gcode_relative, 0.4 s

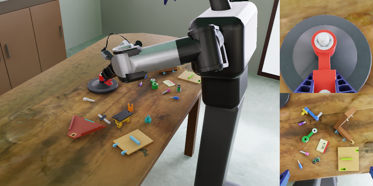R 321 -237 438, 30 -1 -95, -8 -100 -2, 103. L 544 27 66, 67 -24 -70, -34 -94 0, 26. Camera -241 1130 788, 40 -76 -51, -88 -47 0

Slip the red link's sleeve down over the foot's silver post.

T2 G91 G1 X0.3 Y-0.4 Z1.6 A0.0 B-0.1 C0.0 S38.5
